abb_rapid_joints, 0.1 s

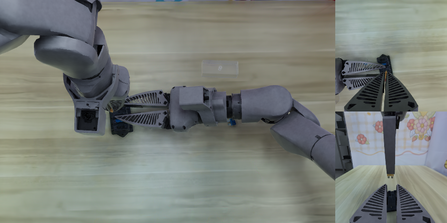R joints -31 -54 -105 -64 73 43 54, 248 -70 54, 20 96 -21, 98 -21 0, 23. L joints -24 -3 130 -59 -8 -50 -52, 249 -51 105, 2 -1 -100, 24 97 0, 4. Base. Camera 35 -121 786, 25 -7 -96, -19 -98 2
T_ROB_R: MoveAbsJ [-30.6,-53.7,-104.9,-63.5,73.2,42.6,53.6], vmax, fine, tool0;
T_ROB_R: g_MoveTo 23.5;
T_ROB_L: MoveAbsJ [-23.6,-2.8,130.1,-59.1,-8.1,-49.6,-52.4], vmax, fine, tool0;
T_ROB_L: g_MoveTo 3.8;
Set_base [0.0,0.0,0.0];

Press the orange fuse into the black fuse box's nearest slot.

T_ROB_R: MoveAbsJ [-29.7,-52.3,-104.7,-60.6,73.4,41.0,56.1], vmax, fine, tool0;
T_ROB_R: g_MoveTo 18.8;
T_ROB_L: MoveAbsJ [-22.7,-3.7,128.7,-55.5,-0.8,-57.5,-48.0], vmax, fine, tool0;
T_ROB_L: g_MoveTo 1.4;
Set_base [-0.2,-0.2,0.0];
